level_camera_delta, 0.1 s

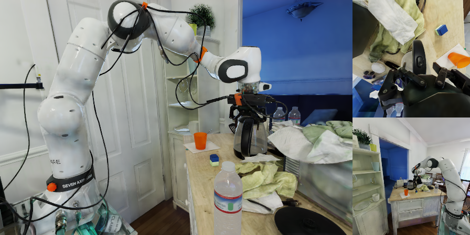R 310 223 749, 8 98 17, -84 -2 53, 88. Camera 385, -1 21 98, 100 5 0

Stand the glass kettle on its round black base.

R510509506501500497500
